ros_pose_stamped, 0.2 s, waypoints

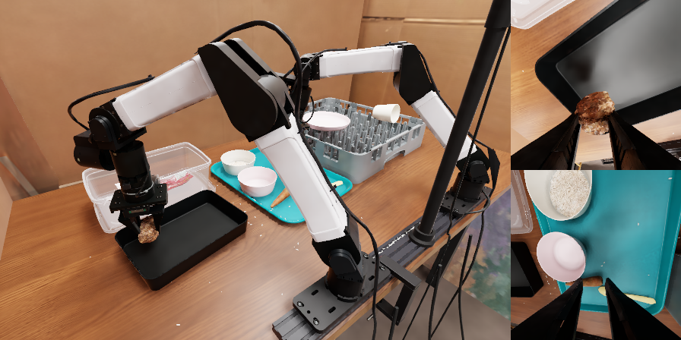R 388 78 119, 13 17 -98, -1 -99 -17, 28. L 312 509 82, -2 0 -100, -35 -94 0, 34. Camera -173 564 475, 72 -49 -50, -57 -82 -1
right_pose: {position: {x: 0.3884, y: 0.0784, z: 0.1189}, orientation: {x: -0.994, y: 0.011, z: -0.063, w: 0.084}}
right_gripper: {position: 0.0282}
left_pose: {position: {x: 0.3124, y: 0.5095, z: 0.0824}, orientation: {x: -0.984, y: 0.177, z: 0.008, w: 0.000}}
left_gripper: {position: 0.0341}

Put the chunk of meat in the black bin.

right_pose: {position: {x: 0.3846, y: 0.0894, z: 0.1077}, orientation: {x: -0.995, y: 0.023, z: -0.056, w: 0.080}}
right_gripper: {position: 0.0283}
left_pose: {position: {x: 0.3124, y: 0.5095, z: 0.0822}, orientation: {x: -0.985, y: 0.174, z: 0.006, w: -0.001}}
left_gripper: {position: 0.0000}
